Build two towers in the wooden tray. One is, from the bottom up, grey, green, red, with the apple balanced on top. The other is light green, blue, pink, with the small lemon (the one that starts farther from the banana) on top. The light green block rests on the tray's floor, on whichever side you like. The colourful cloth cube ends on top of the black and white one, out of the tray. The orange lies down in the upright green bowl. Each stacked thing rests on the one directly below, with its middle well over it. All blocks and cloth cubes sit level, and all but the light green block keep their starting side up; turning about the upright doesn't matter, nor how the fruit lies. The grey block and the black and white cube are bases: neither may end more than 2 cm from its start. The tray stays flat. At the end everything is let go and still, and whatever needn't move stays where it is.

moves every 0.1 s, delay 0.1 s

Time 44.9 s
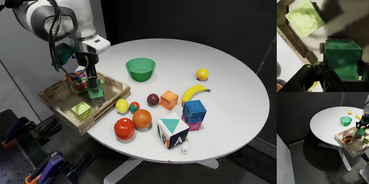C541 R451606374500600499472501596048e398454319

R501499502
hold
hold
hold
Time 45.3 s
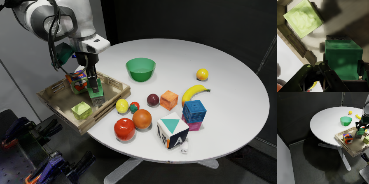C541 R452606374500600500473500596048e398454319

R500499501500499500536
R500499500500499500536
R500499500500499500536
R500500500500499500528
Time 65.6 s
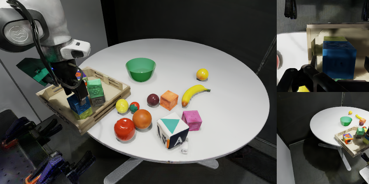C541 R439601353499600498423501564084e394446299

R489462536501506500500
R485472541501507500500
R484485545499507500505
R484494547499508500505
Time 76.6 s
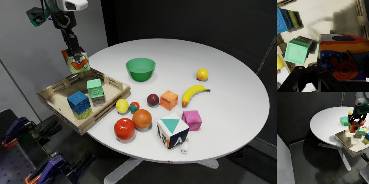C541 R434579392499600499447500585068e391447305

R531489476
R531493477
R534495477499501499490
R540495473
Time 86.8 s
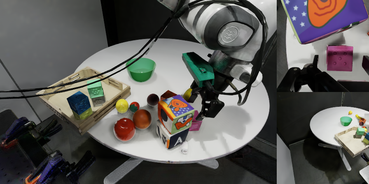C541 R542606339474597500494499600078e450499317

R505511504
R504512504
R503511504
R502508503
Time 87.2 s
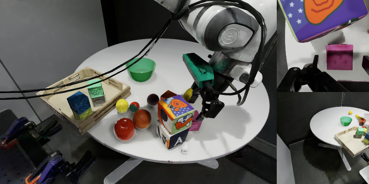C541 R543608340474597499496500600078e451500317

R501503502
hold
R499496499
R498496499
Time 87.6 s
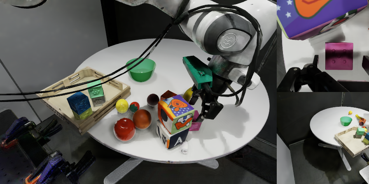C541 R544610341475597499497501600078e451503317

R498497499
R497499499
R497499500
R498499500
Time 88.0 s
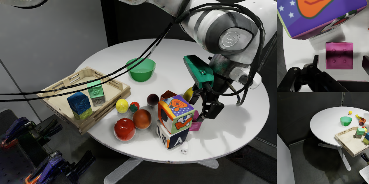C541 R544609340474597499497501600078e451503317

R498499500
R498499500
R498499500
R498499500
R498499500
R498499500
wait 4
R499502500501499499500
R501505501
R502508501
R505511502501498497500
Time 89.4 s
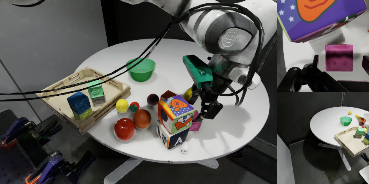C541 R543609340473596499497500600078e451502317

R506510501501498497500
R506512501501499497500
R506513500
R506514500
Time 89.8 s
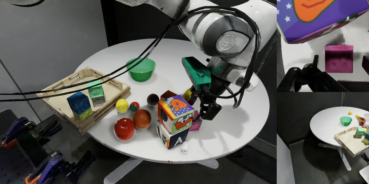C541 R543611341474596499497500600078e451502317

R507515501
R507517501
R507518500
R507519500500498498500
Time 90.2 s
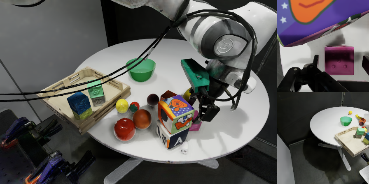C541 R542613341474596500497500600078e451503317

R507520499
R508520500
R509520500500498499500
R509518500
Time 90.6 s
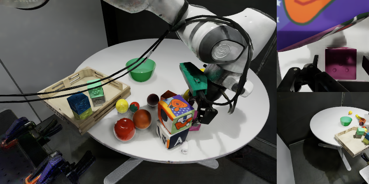C541 R541616341473596499497500600078e452504317

R511514500
R512511501
R513509501
R513508501
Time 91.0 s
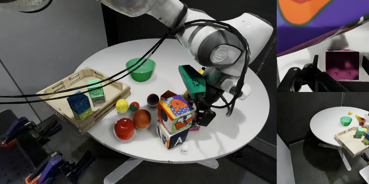C541 R540618340472596499497500600078e452505318

R513508501
R512508501
R511505502
R509501503
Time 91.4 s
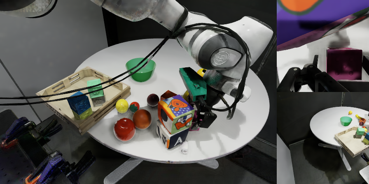C541 R542620340473596499496500600078e453508317

R506497503
R503496502
R500497501
R498498500
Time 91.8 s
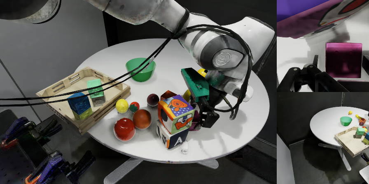C541 R544620341474597499495500600078e453510317

R497499499
R497499499
R497499499
R497499499
R497499499
R497499499
R497499499
R497499499
R498499500
R498498500
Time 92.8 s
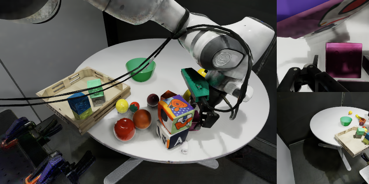C541 R544620340474597499495500600078e453510317

R499498500
R499498501
R499498501
hold
hold
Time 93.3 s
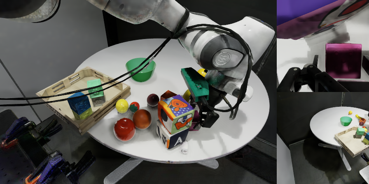C541 R544620341474597499495500600078e453509317

hold
hold
hold
R501501500499500499460
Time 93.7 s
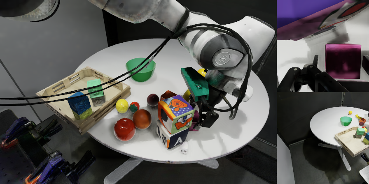C541 R544620341474597499496500600078e453509317

R501501500499500499460
R501501500499500499460
R501501500499500499460
R501501500499500500460
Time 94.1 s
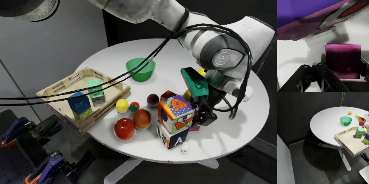C541 R544620341474597499495500600052e453509317

R500502499499500500460
R499492500499500501460
R499481500498500503460
R499461500498500503490
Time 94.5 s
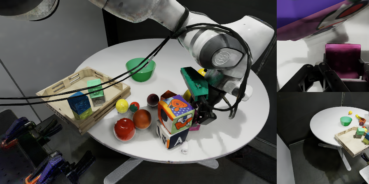C541 R543619341474597499495499600048e453508317

R499443499
R501428497
R500419495
R498417495497501501490
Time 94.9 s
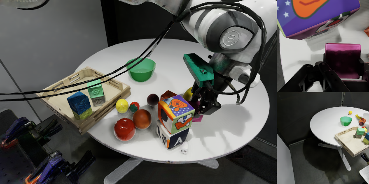C541 R544606342473596500495498600048e451502316

R497419494497501501490
R487424495497499501490
R477429496497497501490
R465445497496494501490
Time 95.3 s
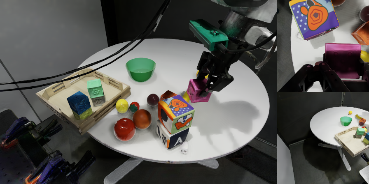C541 R543582343473596501494497600048e448491315

R455458497496491501490
R450469496497489501490
R447478496498488501490
R447484495499488500490
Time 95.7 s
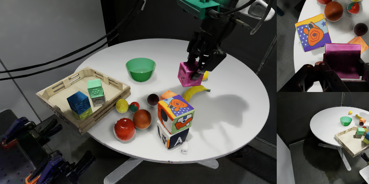C541 R533570345473596497487499599048e439478316

R447488494499487499490
R447491494499487499490
R447493494500487498490
R448494495500487498490
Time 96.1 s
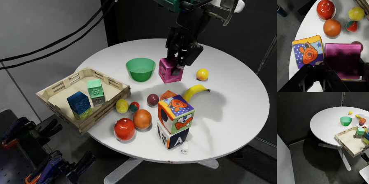C541 R518567347473596493475500597048e428467315

R449496495500487498490
R450497496500487498490
R451498497501487497490
R453499498501487497490
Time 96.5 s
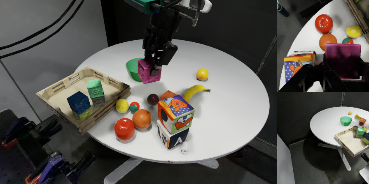C541 R502568348473596490463500593048e418458311

R453500499501487497490
R455501499501488497490
R457502499501488497490
R458503499501488497490
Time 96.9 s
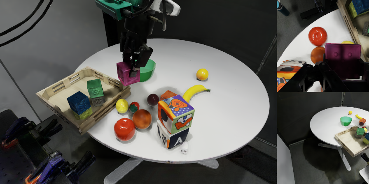C541 R486571349475596488452499588048e409452307

R459503499500488497490
R474499499500491497490
R475500500501491497490
R475502500501491497490
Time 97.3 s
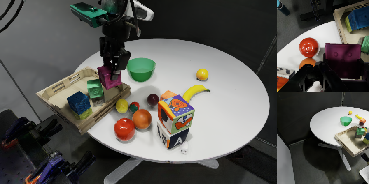C541 R472574350476596485443499582048e403449302

R470505501501489497490
R480502501500492497490
R478503502501491497490
R477504502501491497490
